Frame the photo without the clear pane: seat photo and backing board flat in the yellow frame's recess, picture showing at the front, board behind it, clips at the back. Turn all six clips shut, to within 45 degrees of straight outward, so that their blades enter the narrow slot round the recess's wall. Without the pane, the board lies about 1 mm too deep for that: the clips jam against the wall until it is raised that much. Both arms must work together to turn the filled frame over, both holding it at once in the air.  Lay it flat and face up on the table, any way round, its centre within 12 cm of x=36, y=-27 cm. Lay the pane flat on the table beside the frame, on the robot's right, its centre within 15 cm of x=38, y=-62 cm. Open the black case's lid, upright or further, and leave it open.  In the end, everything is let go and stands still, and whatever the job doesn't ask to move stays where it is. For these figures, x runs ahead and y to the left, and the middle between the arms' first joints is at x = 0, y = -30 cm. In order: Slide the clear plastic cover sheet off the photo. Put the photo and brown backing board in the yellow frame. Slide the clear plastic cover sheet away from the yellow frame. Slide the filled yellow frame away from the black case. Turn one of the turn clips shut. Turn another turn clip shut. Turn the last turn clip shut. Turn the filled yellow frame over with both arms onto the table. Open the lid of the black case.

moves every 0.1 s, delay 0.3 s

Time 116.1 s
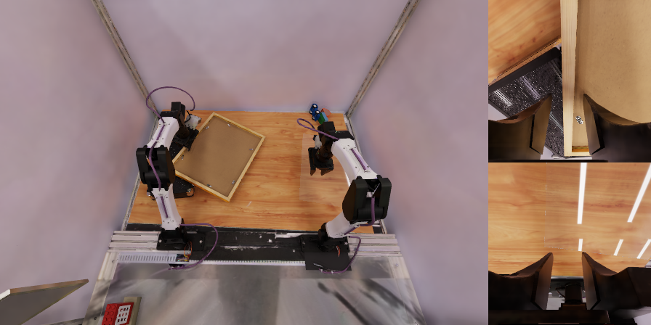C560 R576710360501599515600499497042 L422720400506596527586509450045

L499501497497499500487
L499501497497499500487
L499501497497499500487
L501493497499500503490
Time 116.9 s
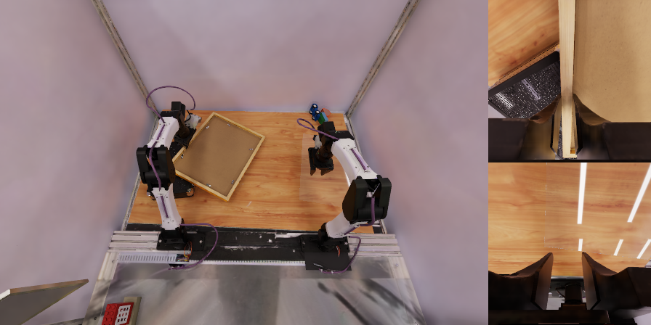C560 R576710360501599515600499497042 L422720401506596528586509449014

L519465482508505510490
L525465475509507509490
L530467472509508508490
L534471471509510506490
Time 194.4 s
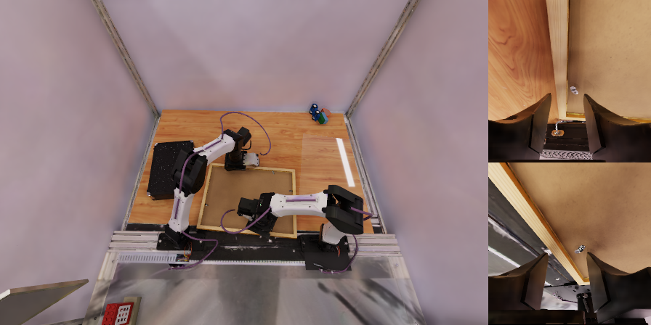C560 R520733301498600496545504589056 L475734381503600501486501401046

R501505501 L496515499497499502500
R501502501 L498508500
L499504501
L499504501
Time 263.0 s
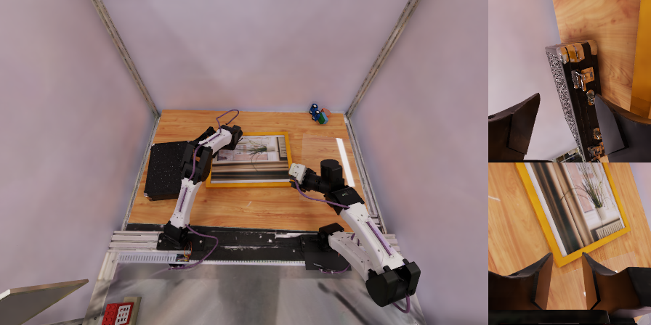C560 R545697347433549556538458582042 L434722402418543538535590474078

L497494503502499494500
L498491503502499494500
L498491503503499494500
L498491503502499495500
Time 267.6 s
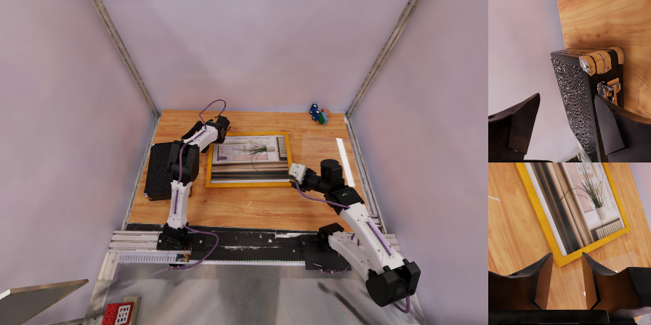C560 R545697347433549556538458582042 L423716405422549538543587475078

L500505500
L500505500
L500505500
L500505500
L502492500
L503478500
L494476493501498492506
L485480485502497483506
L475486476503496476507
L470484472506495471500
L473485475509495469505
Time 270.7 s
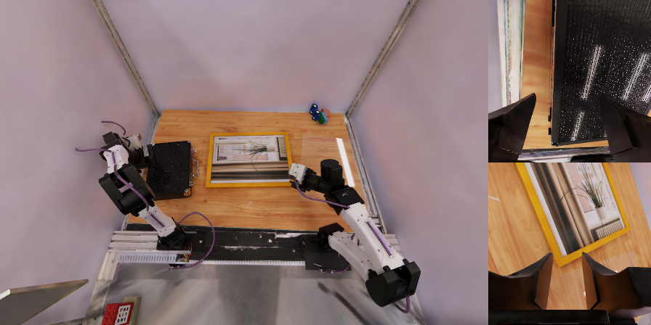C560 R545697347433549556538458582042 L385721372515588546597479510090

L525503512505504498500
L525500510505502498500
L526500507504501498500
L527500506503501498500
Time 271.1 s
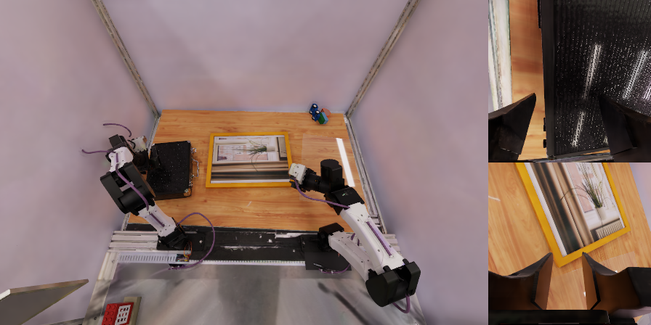C560 R545697347433549556538458582042 L388725373517587546597478506090

L528500505502501497500
L527500505502501496500
L526501505502502495500
L525501504502502494500
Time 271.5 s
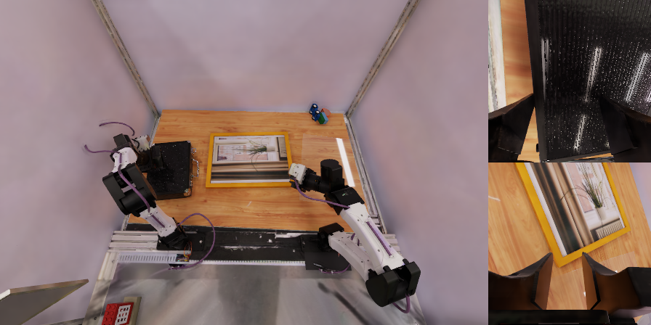C560 R545697347433549556538458582042 L391725375515586548598480506091

L525502504502503493500
L525502504502503493500
L525502504502503493500
L524502504501503493500
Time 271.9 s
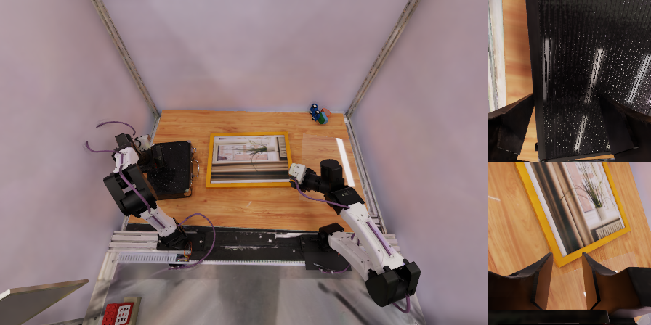C560 R545697347433549556538458582042 L391725375513587548598482507092

L523502503501503493500
L521502502501503493500
L517502501501503493500
L514502499500502493500
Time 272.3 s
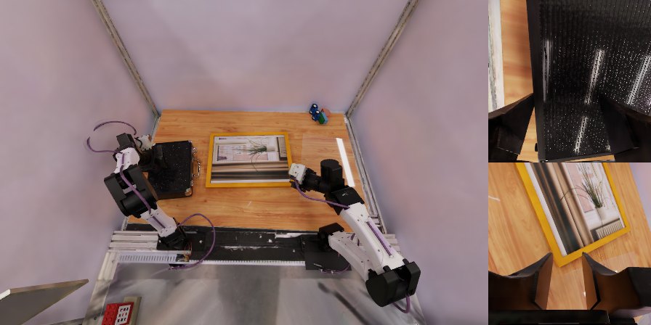C560 R545697347433549556538458582042 L393725376512586549598482507092

L513502498500502494500
L512501499500502494500
L512501499500502494500
L512501498500502494500
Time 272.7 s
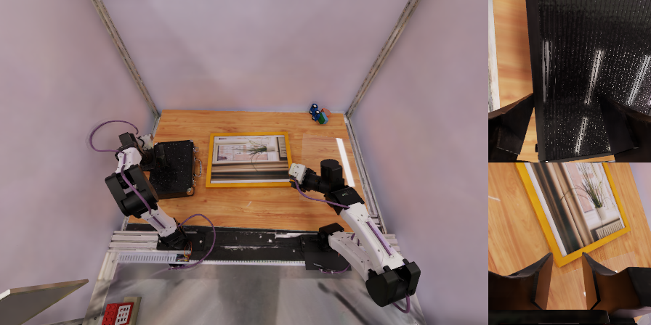C560 R545697347433549556538458582042 L394725376513586549598482506092

L512501498500502494500
L512502498500502494500
L512501498500502494500
L512501498500502494500
L512502498499502494500
L511501498499502494500
L511501498500502494500
L515501499500502494500
L518502499499502494500
L520501499499502494500
L520501499499501495500
L515501498499501496500
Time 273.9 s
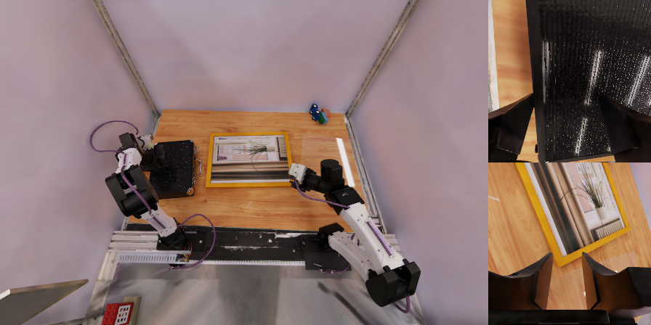C560 R545697347433549556538458582042 L395725376514585550598481505092

L509500497499500497500
L495498495
L483495494
L482481494
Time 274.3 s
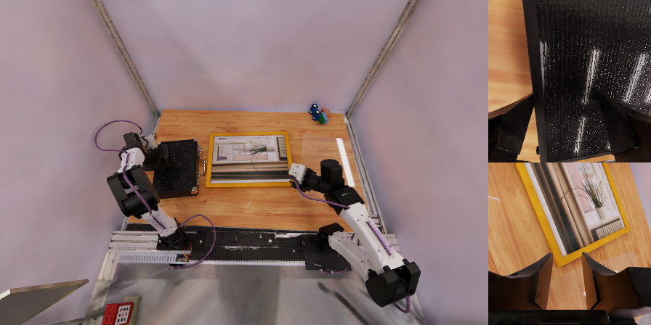C560 R545697347433549556538458582042 L399725377517585550598478503092

L481467496
L491465498497501511485
L500467501497503522485
L509473503496506530472
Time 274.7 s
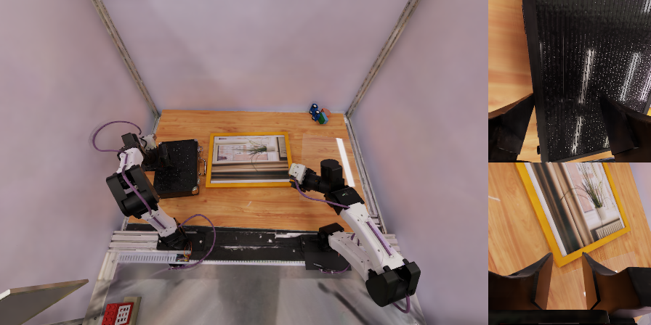C560 R545697347433549556538458582042 L400724376522584550596473503092

L513471505497507536481
L497476504498502543472
L486481504499498546482
L485485506499497547472
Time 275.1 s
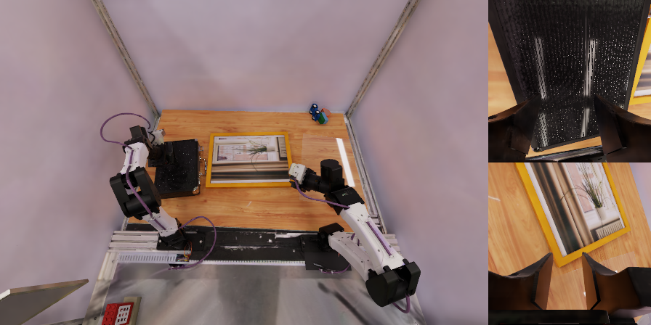C560 R545697347433549556538458582042 L411718376522587544597479492070

L486485507500496547482
L488485509502496548472
L490485511502496548482
L495488514502496548472
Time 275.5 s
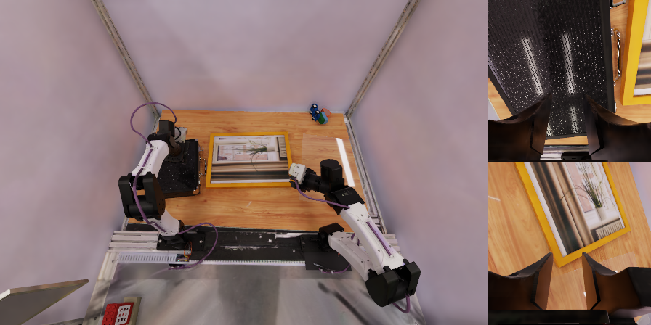C560 R545697347433549556538458582042 L423716377504592540597506478039

L499488518503496548482
L504484524507498548490
L508481527510499547500
L504487526511500546500
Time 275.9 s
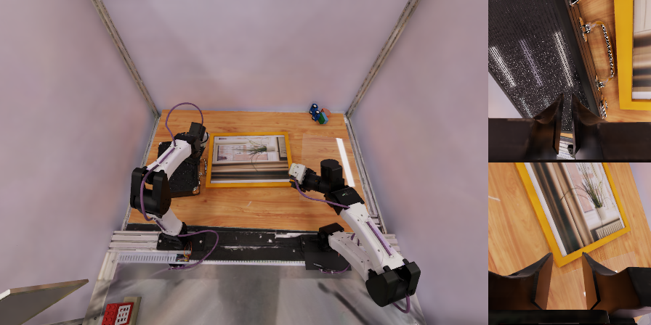C560 R545697347433549556538458582042 L434719375480591535588533466006

L500494526511500546500
L485510524512499540500
L475521524513499533500
L471508525515499525500
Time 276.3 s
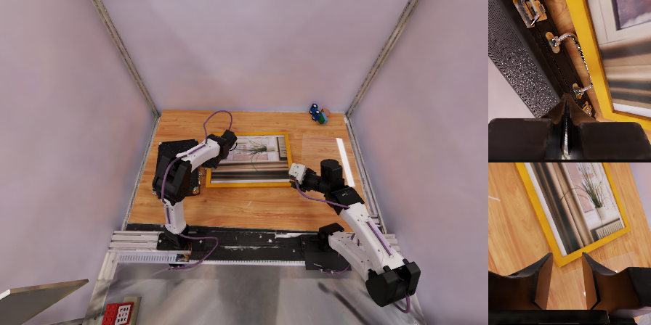C560 R545697347433549556538458582042 L446725376456582535570556456000

L473492526516499519500
L479482528516498514500
L481482526515498512500
L481482525514498512500
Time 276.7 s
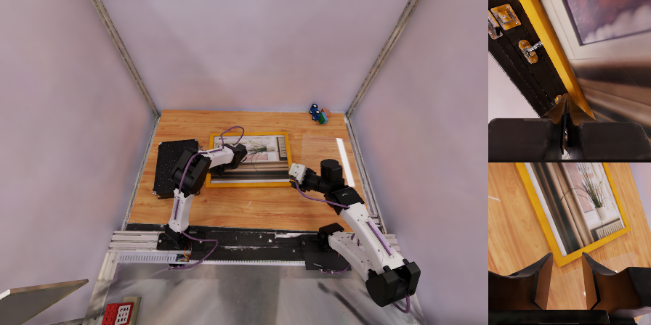C560 R545697347433549556538458582042 L445736376440572536555569453000

L481482524513498512500
L482482522512498512500
L484482518510499512500
L488480515508500511500
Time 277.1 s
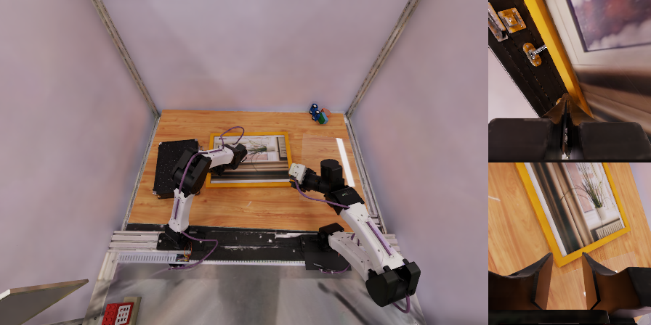C560 R545697347433549556538458582042 L445736377440570538555571456000

L493479512507501510500
L494481509506501509500
L493486504504501508500
L494490501502501507500
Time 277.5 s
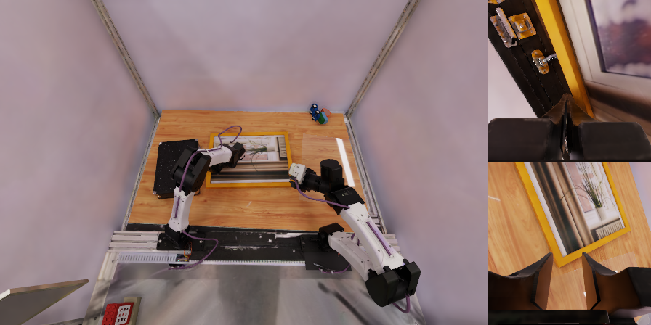C560 R545697347433549556538458582042 L442736381437566540553575461000

L495494499500501505500
L497497498
L498499497
L499500497
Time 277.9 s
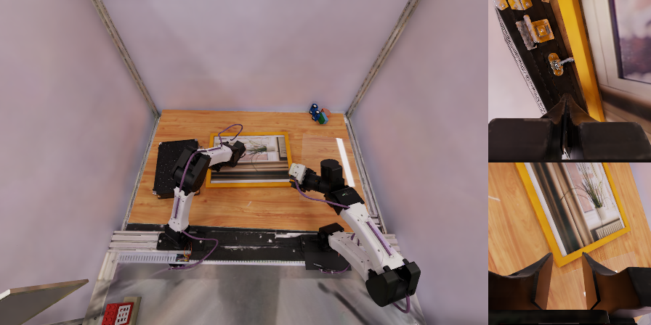C560 R545697347433549556538458582042 L441733383434561544549580464000

L499501497
L500501497
L500501497
L500501497
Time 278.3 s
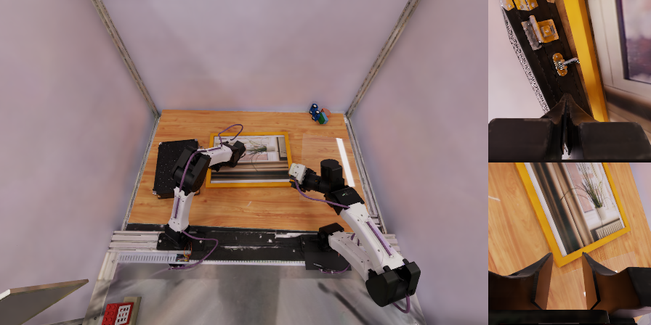C560 R545697347433549556538458582042 L441732383433559544547581464000

L499501498
L499501498
L500501498
hold
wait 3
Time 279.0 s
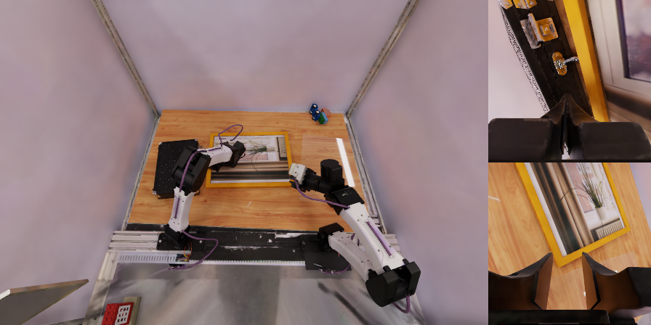C560 R545697347433549556538458582042 L440732383432559544547581464000

L497504502
L494507504
L493509505
L495507507
L496505508503500498500
L494504508502499498500
L492504507
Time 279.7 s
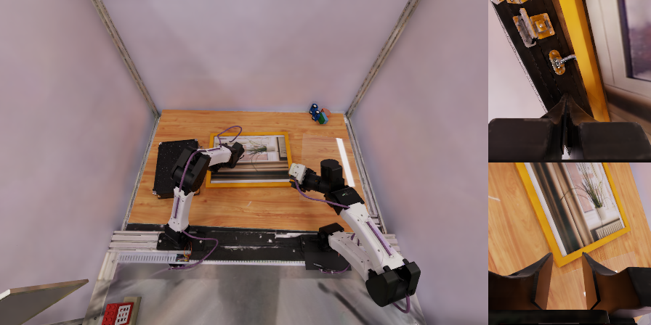C560 R545697347433549556538458582042 L439733382432559543546580462000

L490502506
L487501504
L488500503
L488499502
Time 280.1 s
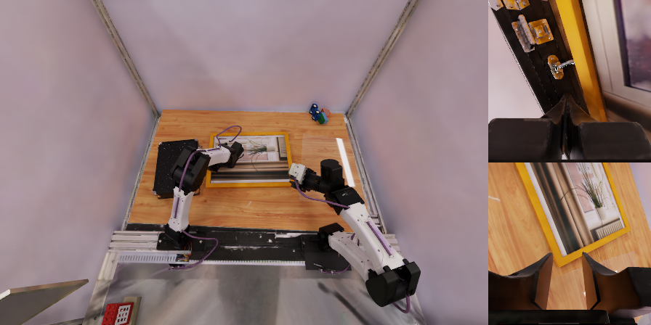C560 R545697347433549556538458582042 L439734383432559544546580462000

L489497502
L488497501
L488497501
L488497501
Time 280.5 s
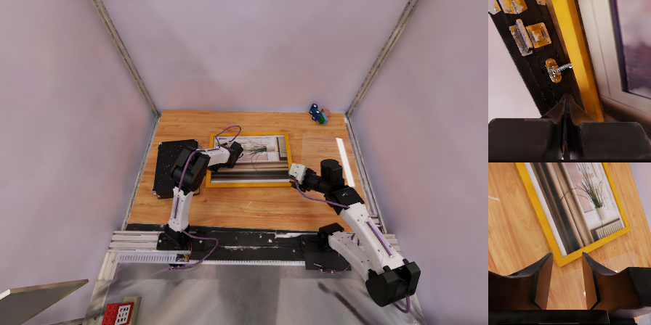C560 R545697347433549556538458582042 L438735384434560545547580463000

L489497501
L491497500
L494497499
L498497499
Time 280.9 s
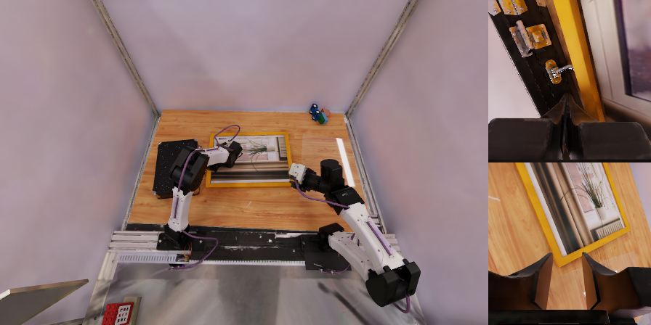C560 R545697347433549556538458582042 L438735385434561545549579464000

L500497499
L500497499
L500497499
L500497499
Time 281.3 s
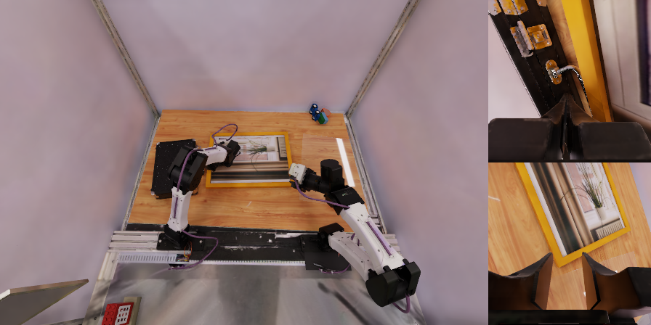C560 R545697347433549556538458582042 L436735385434561543549579464000

L499497499
L500498499
L499497499
L499497499
L499498499
L499498499
L499495499
L498493499
L498489499
L497486500
L497482500
L496481501
L494478501
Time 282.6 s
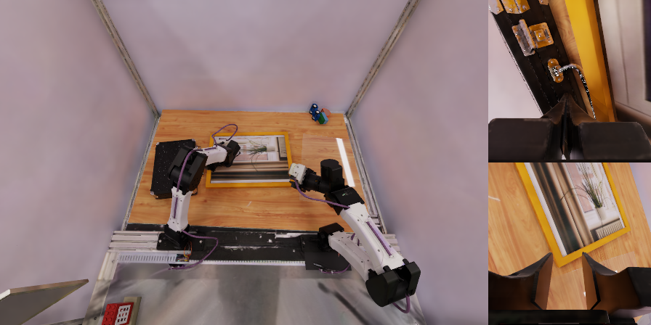C560 R545697347433549556538458582042 L435734384433560543548580463000

L492475502
L488469502
L485465503502500497500
L482460503503504498500
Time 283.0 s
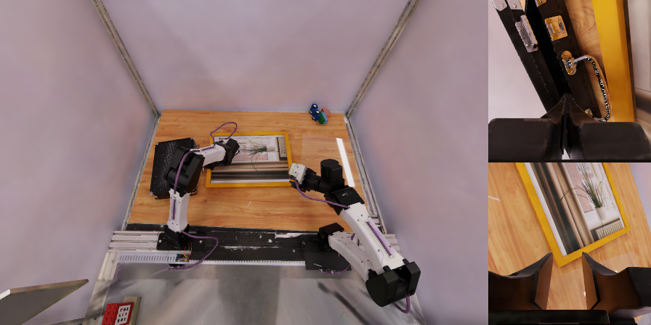C560 R545697347433549556538458582042 L434728384432559543546581463000

L480457502503508499500
L479458502503509499500
L480459508504509497500
L479463512506508496500
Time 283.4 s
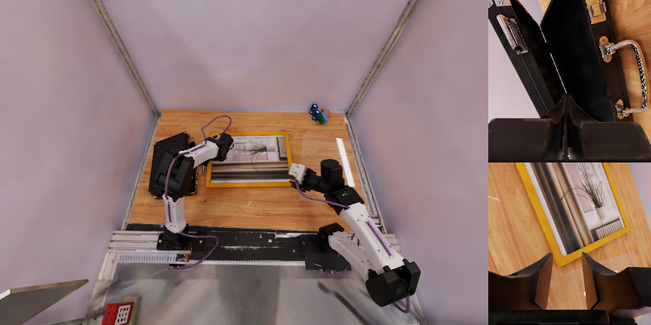C560 R545697347433549556538458582042 L427716382430557543544582462000

L478467513506508495500
L476472513506509494500
L474474516506510493500
L474481518506511492500
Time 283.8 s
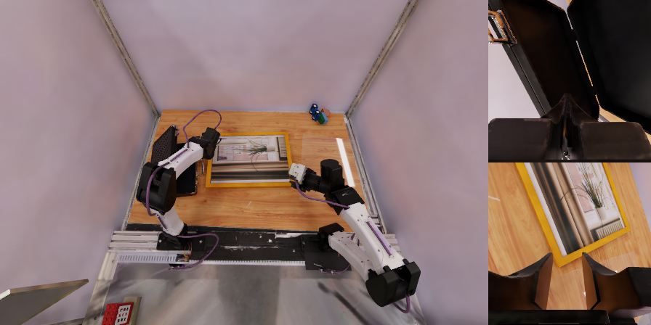C560 R545697347433549556538458582042 L417703379429555545539583460000

L475485521507513491500
L490493525507513490500
L492495528508514490500
L491496530509514490500
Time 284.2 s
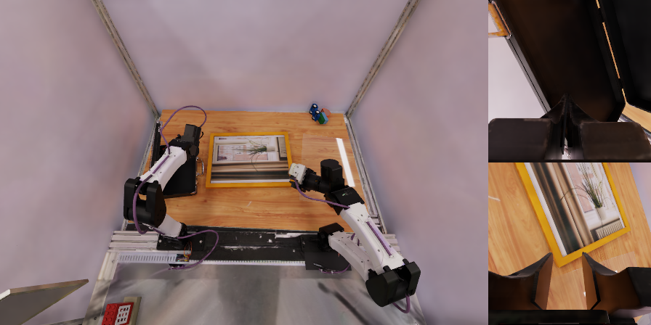C560 R545697347433549556538458582042 L402692375427553544536584459000

L496499531510514490500
L493498530511513490500
L496497532513514491500
L496498533513514491500
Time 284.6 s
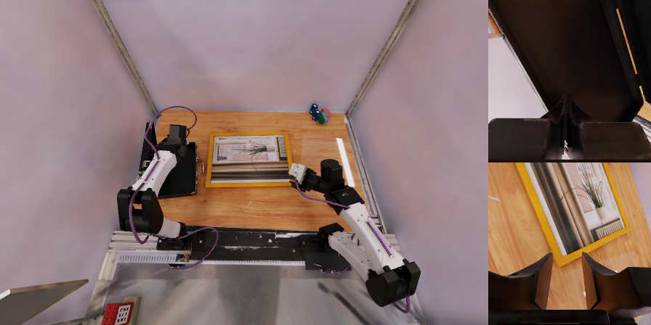C560 R545697347433549556538458582042 L391689372429555543536581454000

L498497532513513491500
L502496534514513491500
L505496535514513492500
L505497534514513492500
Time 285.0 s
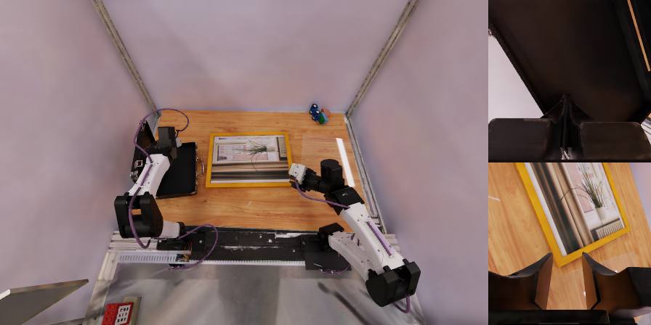C560 R545697347433549556538458582042 L384690371430557543536580453000

L505496534514512492500
L505496534515512493500
L505495534515512493500
L506495534515512493500
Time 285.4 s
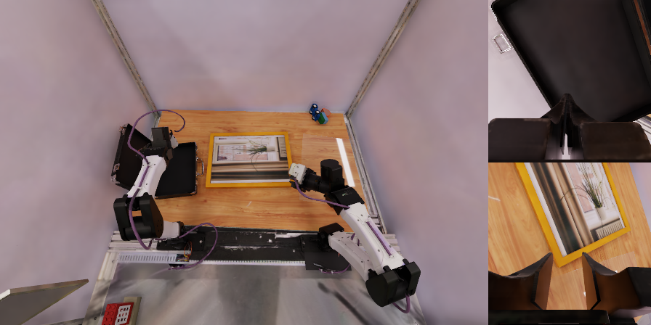C560 R545697347433549556538458582042 L381690371432559543537579451000

L508493535515511493500
L511492535516511493500
L513492535516511494500
L512492535516511494500
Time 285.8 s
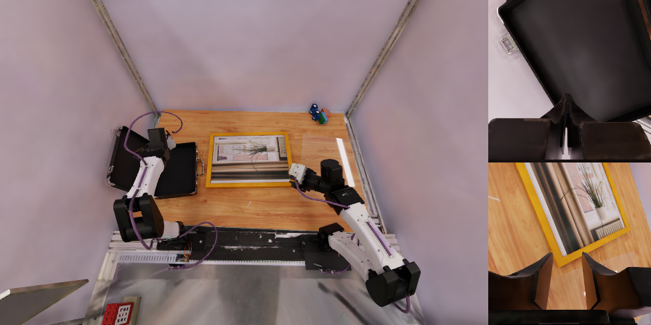C560 R545697347433549556538458582042 L378691370432559544537579450000

L512492535516511494500
L512492534515510494500
L512492532514510494500
L510493528513508495500
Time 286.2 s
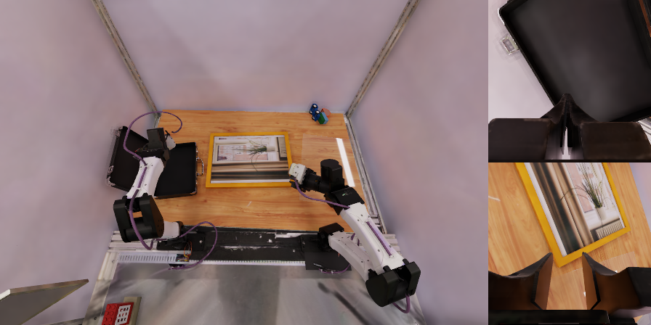C560 R545697347433549556538458582042 L378691371433559545537579451000

L508493524511507496500
L506494519509505497500
L504495514506503498500
L502497509504502499500
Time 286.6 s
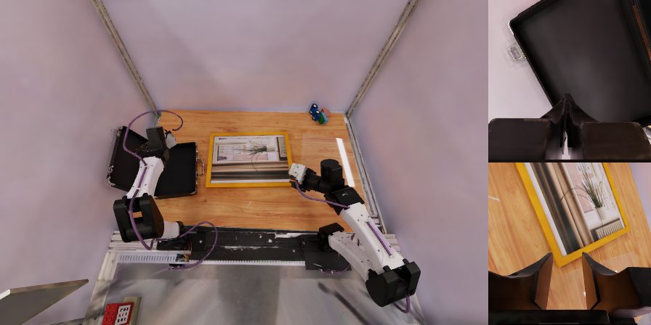C560 R545697347433549556538458582042 L379691375437559551537580454000

L501498506
L500498503
hold
hold
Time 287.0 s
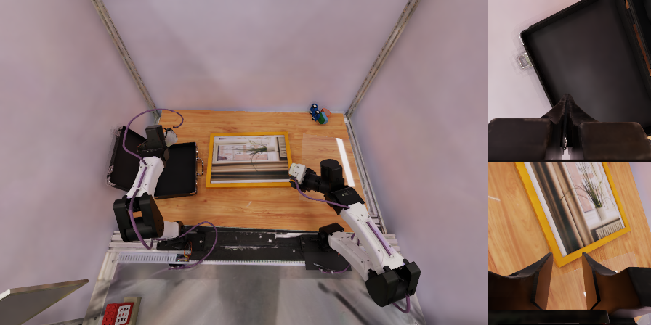C560 R545697347433549556538458582042 L380690379441557557537582457000

hold
hold
hold
hold
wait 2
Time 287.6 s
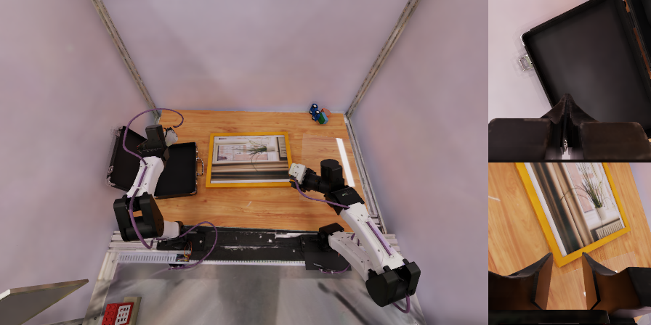C560 R545697347433549556538458582042 L381690380441556558537583458000

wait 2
L514498495501498495515
L529496491503496490515
L536494488505496487514
L539494482506494485518
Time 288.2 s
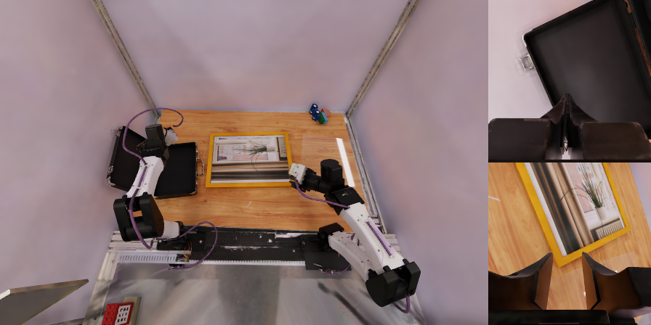C560 R545697347433549556538458582042 L381689380441556558538583458000

L537494476506491484517
L534492476505491484513
L536492476506491484513
L534495474505490484512
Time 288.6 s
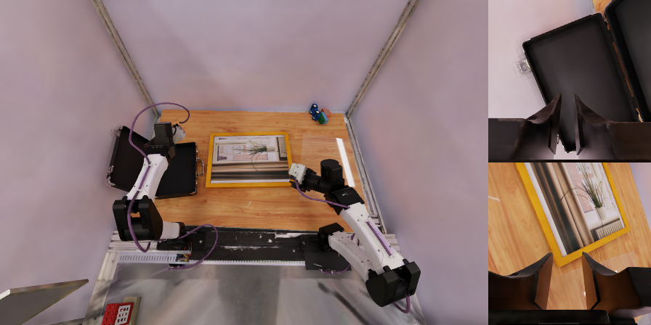C560 R545697347433549556538458582042 L393688380448560561546580462022

L532496474504491485509
L521497478503492488500
L515497480503492490500
L512497481502492492500
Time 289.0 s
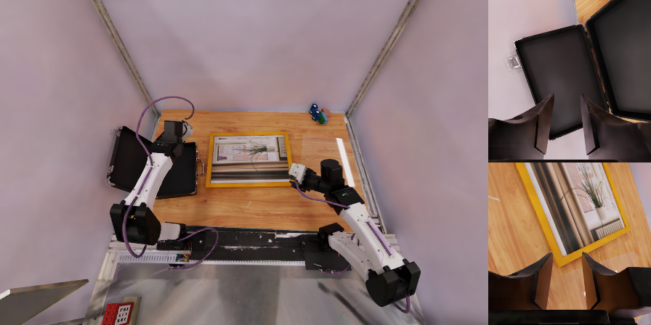C560 R545697347433549556538458582042 L406685377455564562560574468038

L513496483502494493500
L512495485503494494500
L508496486502494495500
L505496487501495496500
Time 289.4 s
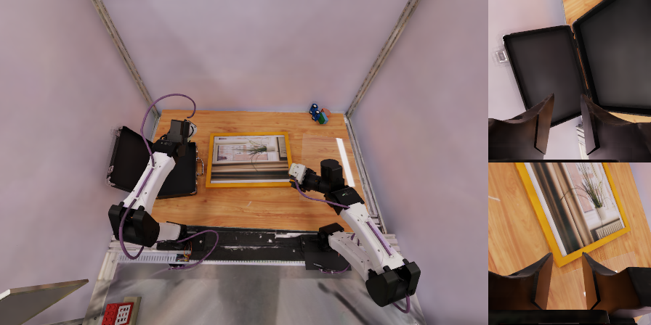C560 R545697347433549556538458582042 L414685374459566562568568473038

L504495488502495496500
L504496489501496497500
L505498489501496497500
L503497490501497498500
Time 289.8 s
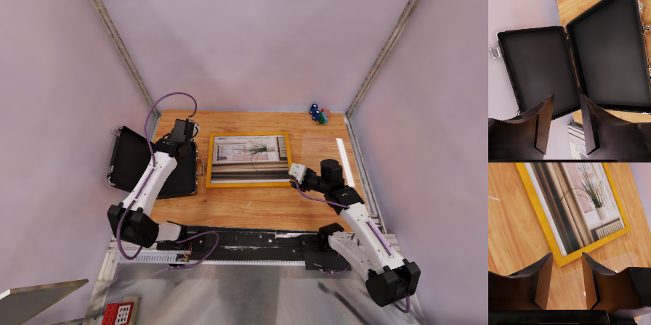C560 R545697347433549556538458582042 L418684372461567563572565476038

L500498491501497499500
L497498491
L496498492
L495498492
